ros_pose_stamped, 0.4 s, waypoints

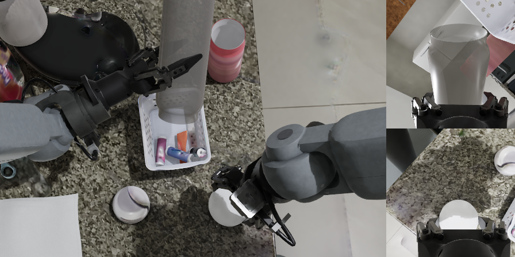R 320 -78 25, 1 23 -97, 75 64 16, 76. L 560 -21 176, 41 -91 9, 69 24 -68, 84. Camera 113 -1 1072, 32 -2 -95, -5 -100 0
right_pose: {position: {x: 0.3202, y: -0.0778, z: 0.0249}, orientation: {x: -0.409, y: -0.905, z: -0.109, w: 0.044}}
right_gripper: {position: 0.0756}
left_pose: {position: {x: 0.5597, y: -0.0207, z: 0.1760}, orientation: {x: 0.132, y: 0.660, z: -0.600, w: 0.433}}
left_gripper: {position: 0.0840}

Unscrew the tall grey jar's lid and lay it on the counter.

right_pose: {position: {x: 0.3198, y: -0.0780, z: 0.0236}, orientation: {x: -0.409, y: -0.905, z: -0.109, w: 0.044}}
right_gripper: {position: 0.0346}
left_pose: {position: {x: 0.5587, y: -0.0186, z: 0.1778}, orientation: {x: 0.141, y: 0.651, z: -0.602, w: 0.439}}
left_gripper: {position: 0.0426}
